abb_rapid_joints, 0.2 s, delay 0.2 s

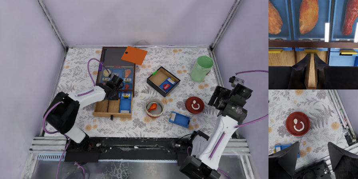R joints -36 44 53 -56 -7 -8, 175 -409 216, 63 -29 -72, -42 -91 0, 64. L joints -35 92 50 -23 -15 -30, 290 148 51, 51 -1 -86, -2 -100 0, 8. Camera -174 -3 966, 49 3 -87, 1 -100 -2
T_ROB_R: MoveAbsJ [-35.9,43.7,53.1,-56.0,-7.5,-7.7], vmax, fine, tool0;
T_ROB_R: g_MoveTo 63.7;
T_ROB_L: MoveAbsJ [-34.7,91.7,50.1,-22.8,-15.2,-30.0], vmax, fine, tool0;
T_ROB_L: g_MoveTo 8.3;

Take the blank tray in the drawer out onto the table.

T_ROB_R: g_MoveTo 64.2;
T_ROB_L: MoveAbsJ [-36.9,86.0,58.4,-40.0,-14.8,-32.7], vmax, fine, tool0;
T_ROB_L: g_MoveTo 30.2;
